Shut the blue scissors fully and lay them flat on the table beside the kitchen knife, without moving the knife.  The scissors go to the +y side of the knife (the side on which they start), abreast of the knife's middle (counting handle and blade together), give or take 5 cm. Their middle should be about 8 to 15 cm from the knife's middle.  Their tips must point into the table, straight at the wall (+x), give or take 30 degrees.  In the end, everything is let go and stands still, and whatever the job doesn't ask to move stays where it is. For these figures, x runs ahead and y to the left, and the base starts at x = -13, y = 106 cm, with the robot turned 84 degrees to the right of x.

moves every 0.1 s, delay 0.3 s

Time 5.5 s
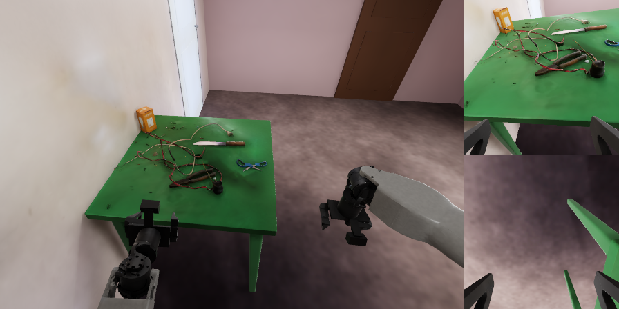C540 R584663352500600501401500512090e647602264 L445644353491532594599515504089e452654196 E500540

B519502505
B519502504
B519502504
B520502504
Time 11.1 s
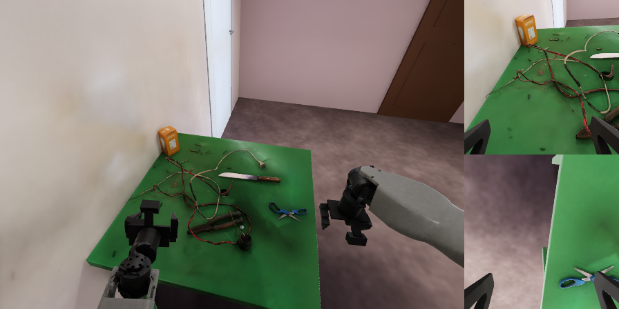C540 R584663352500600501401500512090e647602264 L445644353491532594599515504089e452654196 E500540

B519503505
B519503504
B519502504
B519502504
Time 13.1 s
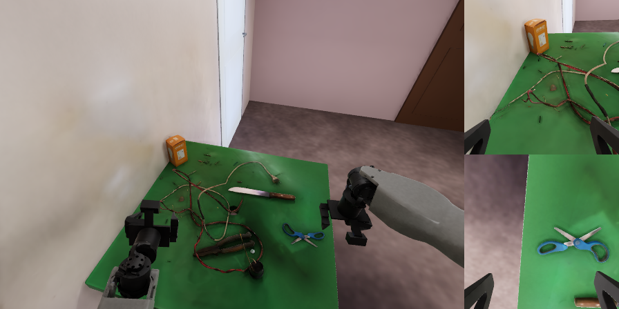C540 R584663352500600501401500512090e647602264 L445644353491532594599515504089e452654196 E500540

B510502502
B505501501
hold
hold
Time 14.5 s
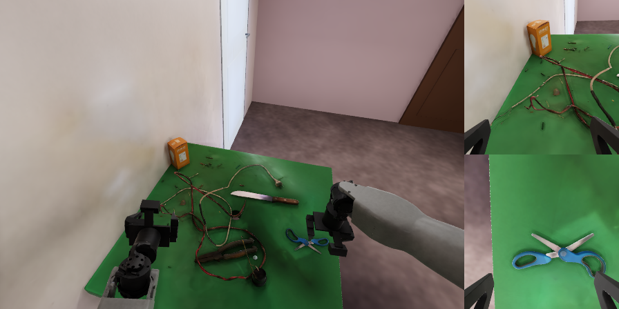C540 R576679353501600499401501514090e639608268 L445644353491532594599515504089e452654196 E500540

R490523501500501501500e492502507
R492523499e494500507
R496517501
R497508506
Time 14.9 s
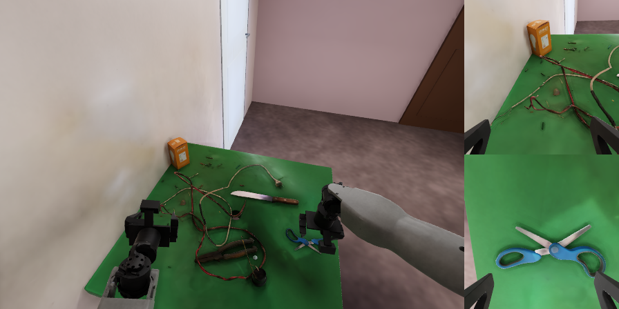C540 R572686357500600501401500516090e635611270 L445644353491532594599515504089e452654196 E500540

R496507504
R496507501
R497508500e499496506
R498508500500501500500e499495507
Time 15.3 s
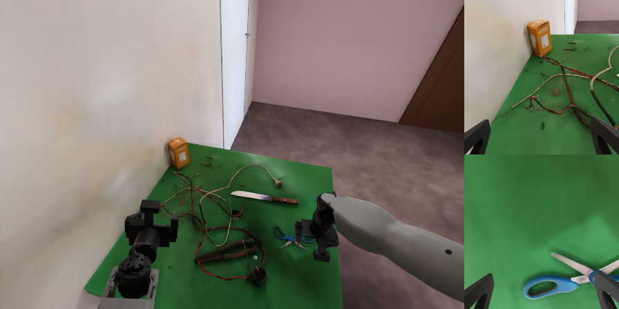C540 R571694355500600499401500516090e633612271 L445644353491532594599515504089e452654196 E500540

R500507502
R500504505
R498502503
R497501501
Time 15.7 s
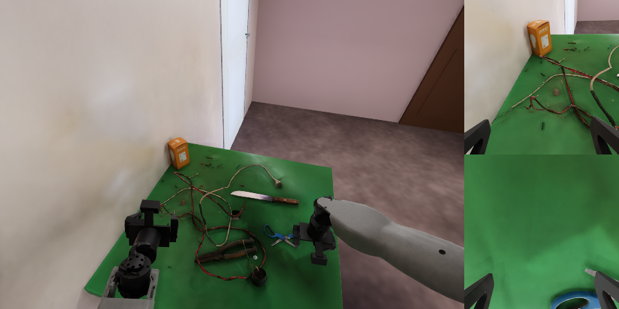C540 R570698355501600499401501517090e632611273 L445644353491532594599515504089e452654196 E500540

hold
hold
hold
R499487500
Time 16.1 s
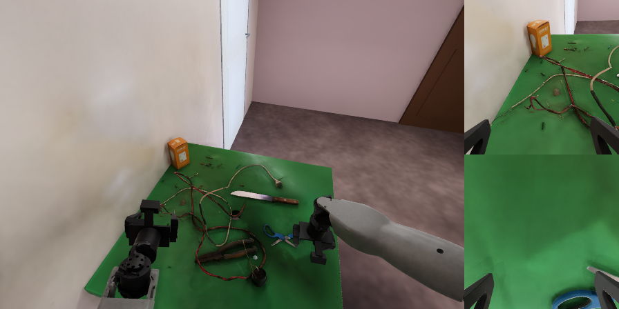C540 R570698356500600499401500517090e632611273 L445644353491532594599515504089e452654196 E500540

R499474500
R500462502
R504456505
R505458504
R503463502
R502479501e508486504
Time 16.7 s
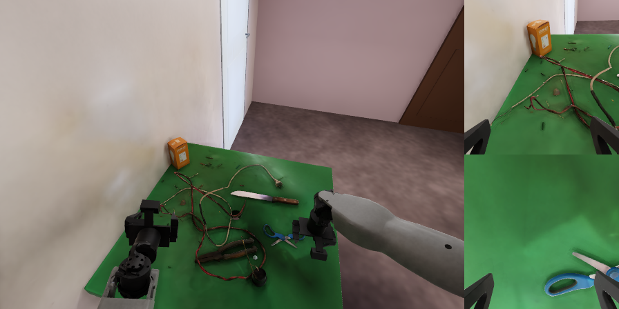C540 R569689355500600499401500517090e634609273 L445644353491532594599515504089e452654196 E500540

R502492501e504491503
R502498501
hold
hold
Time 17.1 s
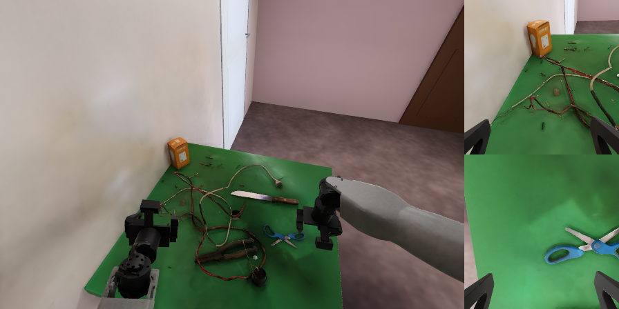C540 R569676357500600500401500517090e637603274 L445644353491532594599515504089e452654196 E500540

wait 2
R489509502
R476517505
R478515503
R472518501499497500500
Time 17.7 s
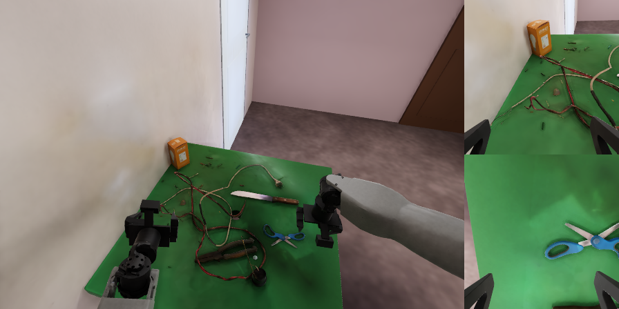C540 R569676358500600501402500517090e637603275 L445644353491532594599515504089e452654196 E500540

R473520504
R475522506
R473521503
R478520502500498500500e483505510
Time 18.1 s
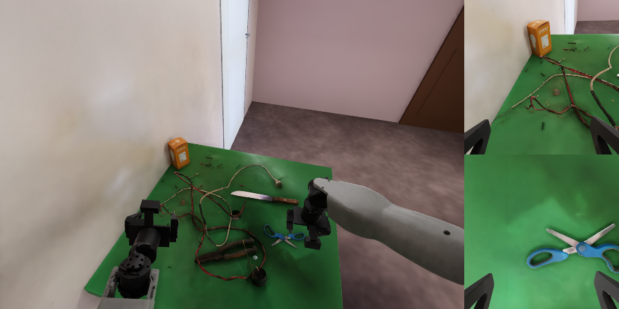C540 R562682359500600500401500517090e631606278 L445644353491532594599515504089e452654196 E500540

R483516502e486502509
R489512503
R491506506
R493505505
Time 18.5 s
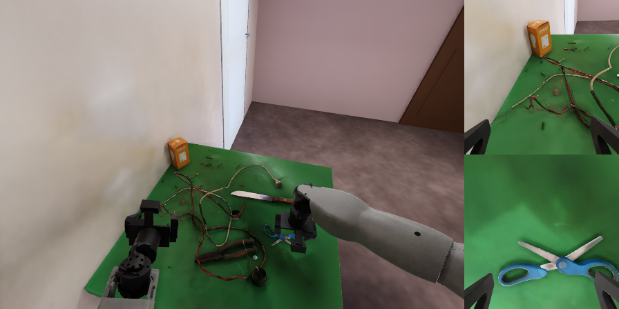C540 R553691359500600499401500515090e624610282 L445644353491532594599515504089e452654196 E500540

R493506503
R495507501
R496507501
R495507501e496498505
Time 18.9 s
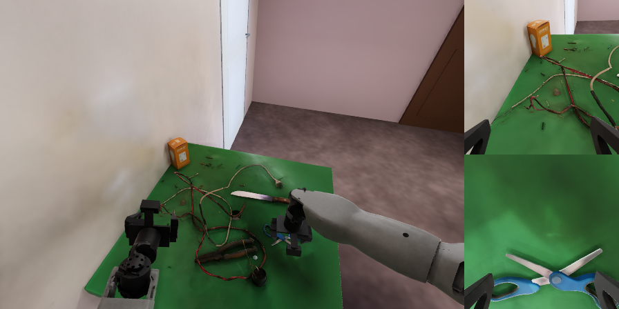C540 R551695360501600499401501515090e620611283 L445644353491532594599515504089e452654196 E500540

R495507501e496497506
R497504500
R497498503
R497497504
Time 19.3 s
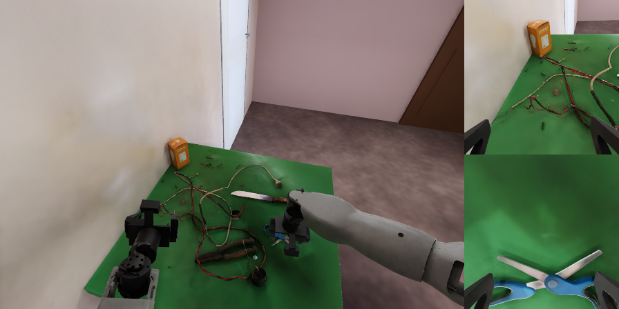C540 R550699359502600499401502515090e619611284 L445644353491532594599515504089e452654196 E500540

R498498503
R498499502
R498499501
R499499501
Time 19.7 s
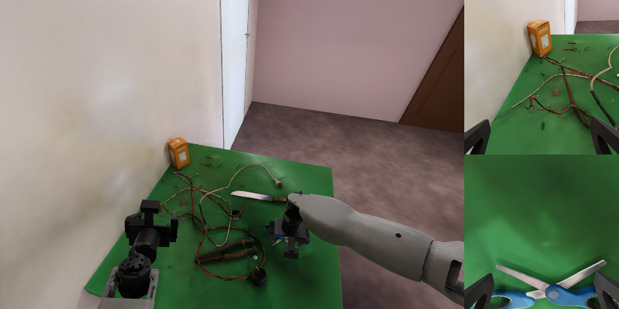C540 R550699360502600499401502515090e619611284 L445644353491532594599515504089e452654196 E500540

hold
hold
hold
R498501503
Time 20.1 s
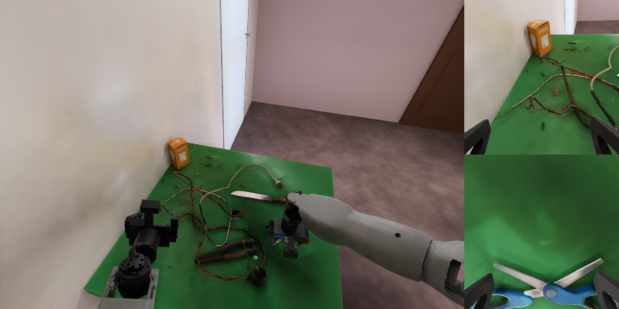C540 R550699360501600499401502515090e618611284 L445644353491532594599515504089e452654196 E500540

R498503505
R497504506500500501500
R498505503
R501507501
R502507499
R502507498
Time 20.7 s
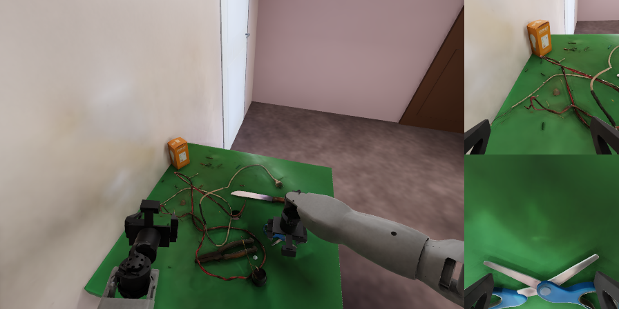C540 R548700362500600500401500516090e617612285 L445644353491532594599515504089e452654196 E500540

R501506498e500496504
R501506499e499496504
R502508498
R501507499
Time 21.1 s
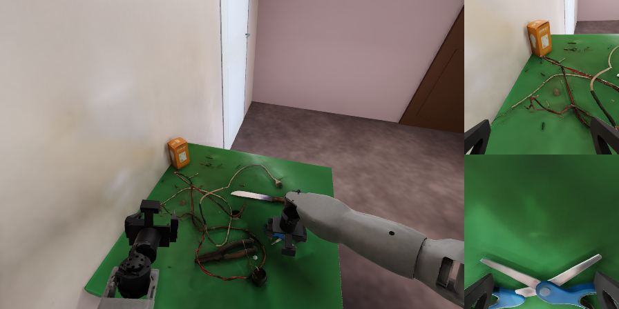C540 R548701363500600500401500516090e616611286 L445644353491532594599515504089e452654196 E500540

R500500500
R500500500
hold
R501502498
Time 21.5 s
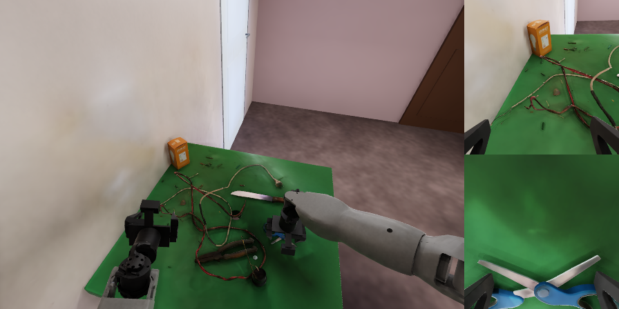C540 R548701364500600500401500515090e616610287 L445644353491532594599515504089e452654196 E500540

R501502498500500500483
R501501498500500500483
R501501499500500500460
R501501499500500500460
R501500500500500500463
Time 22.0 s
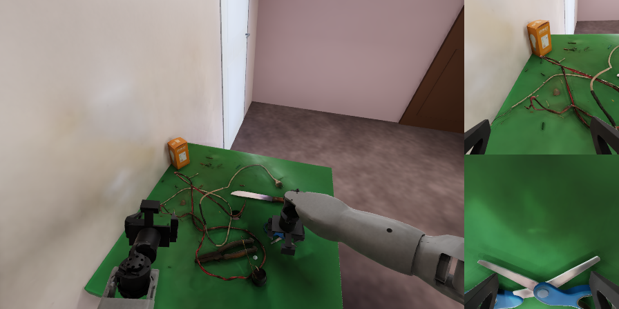C540 R548701364500600500401500515070e616610287 L445644353491532594599515504089e452654196 E500540

R501500500500500500483
hold
hold
hold
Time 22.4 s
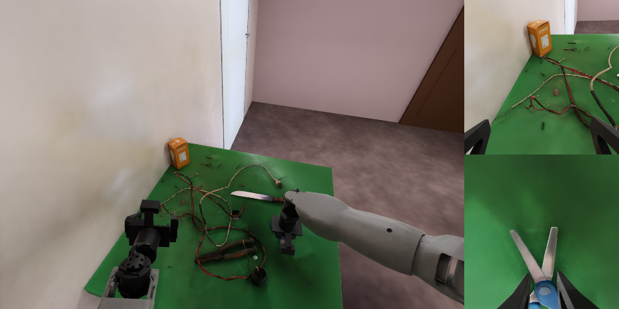C540 R548701364500600501401500515022e616610287 L445644353491532594599515504089e452654196 E500540

hold
R500499499500500500540
R500497498500500500540
R499498490500500500532
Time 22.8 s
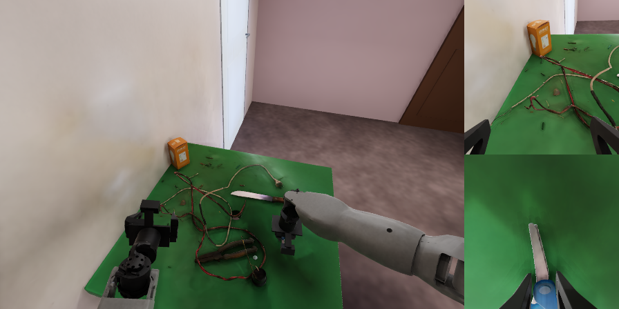C540 R548701364500600501401500515022e616610287 L445644353491532594599515504089e452654196 E500540

R498499485500500500512
R500501484
R501501491
R501501493
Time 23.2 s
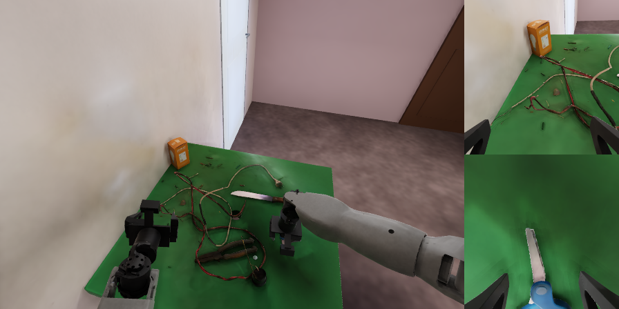C540 R547700362499600501401499515064e617610286 L445644353491532594599515504089e452654196 E500540

R500500493
R500500491
R501501491
R501501491
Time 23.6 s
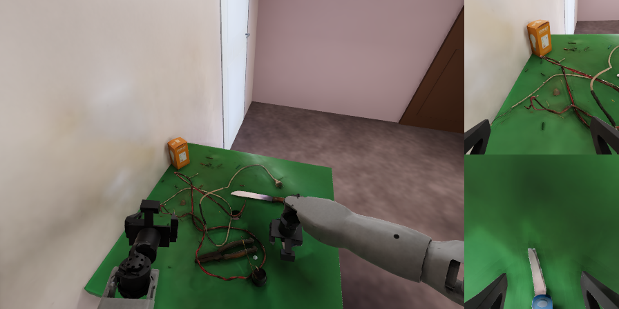C540 R547700359499600501401499515065e619611284 L445644353491532594599515504089e452654196 E500540

R501502494
R500503496500500500489
R501504498500500499489
R501503498499500499460
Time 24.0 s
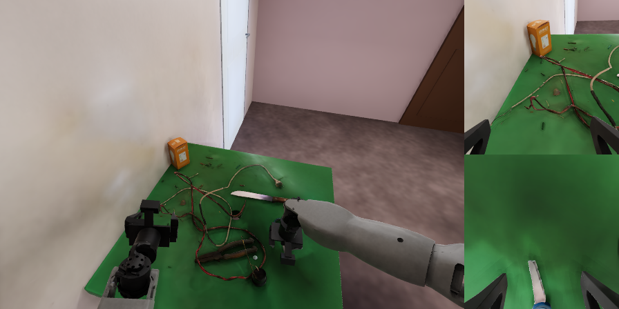C540 R546700356499600501401499515065e620611283 L445644353491532594599515504089e452654196 E500540

R500501499499501500460
R500500500500500500461
R500500500500500500481
R500500500500500500493
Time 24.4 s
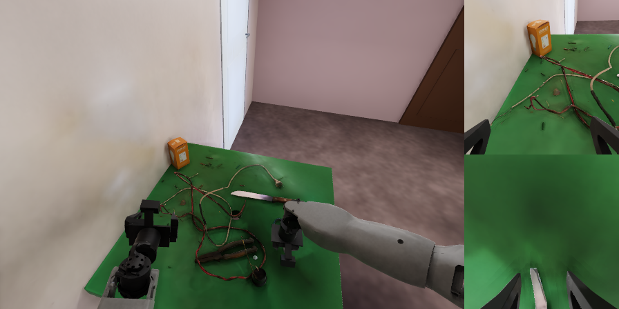C540 R546700355500600501401500515030e620611283 L445644353491532594599515504089e452654196 E500540

R500500500500500500493
R500500500500500500493
hold
hold
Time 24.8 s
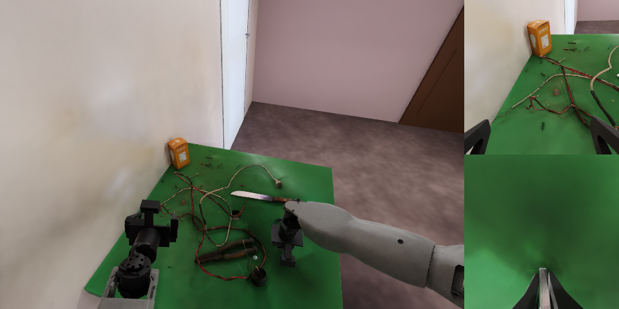C540 R546700355500600501401500515009e621611283 L445644353491532594599515504089e452654196 E500540

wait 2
R500490501500501500493
R499480502500502500493
R496473504500506500493
R495470509501510500493
R490473519502518500493
R484479523501524501493
R478490525500530501493
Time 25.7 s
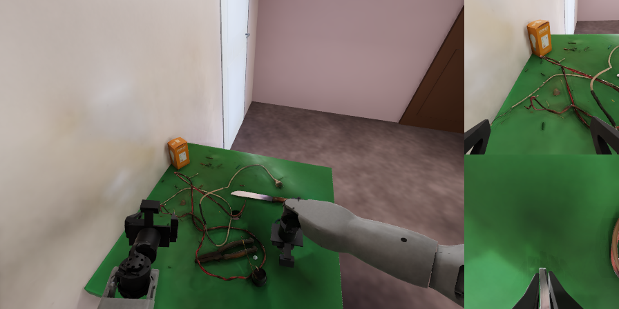C540 R546696353501600499402501521009e621611283 L445644353491532594599515504089e452654196 E500540

R472496525500533501493
R471499526500534501493
R471500526500534501493
R472501526500535500493
